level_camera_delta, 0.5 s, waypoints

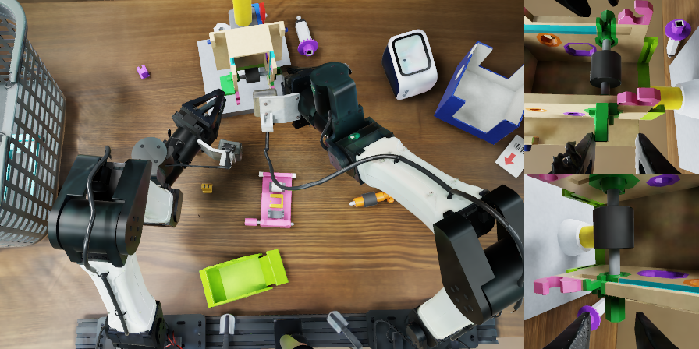R 44 739 414, -43 48 76, -8 -86 50, 30. L -85 761 379, 58 -2 82, 1 100 1, 26. Camera 903, 0 96 29, 100 0 0

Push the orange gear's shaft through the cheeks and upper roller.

R505497496500501500501 L496492497502500500501
